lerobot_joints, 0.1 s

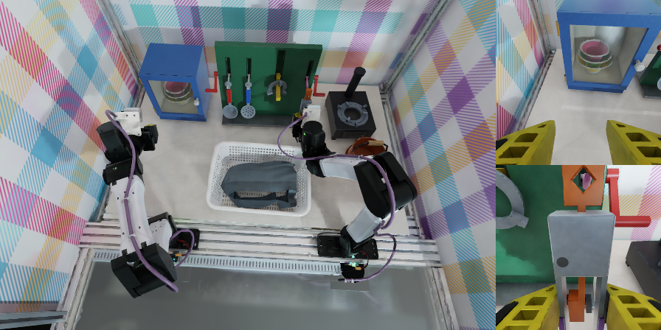R joints 29 97 42 42 26 7, 437 -148 164, 98 3 -21, 4 -100 1, 34. L joints 25 48 43 -22 18 9, 295 385 249, 90 7 -43, 8 -100 1, 43. Camera -182 30 944, 46 2 -89, 5 -100 0
{"right_j1.pos": 29.4, "right_j2.pos": 96.8, "right_j3.pos": 41.6, "right_j4.pos": 41.8, "right_j5.pos": 26.1, "right_j6.pos": 6.5, "right_grip.pos": 36, "left_j1.pos": 25.1, "left_j2.pos": 48.2, "left_j3.pos": 43.3, "left_j4.pos": -21.9, "left_j5.pos": 18.5, "left_j6.pos": 9.2, "left_grip.pos": 46}

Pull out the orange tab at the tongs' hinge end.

{"right_j1.pos": 29.4, "right_j2.pos": 96.9, "right_j3.pos": 41.6, "right_j4.pos": 42.1, "right_j5.pos": 26.4, "right_j6.pos": 6.0, "right_grip.pos": 0, "left_j1.pos": 24.3, "left_j2.pos": 48.2, "left_j3.pos": 43.4, "left_j4.pos": -21.3, "left_j5.pos": 17.5, "left_j6.pos": 9.0, "left_grip.pos": 48}
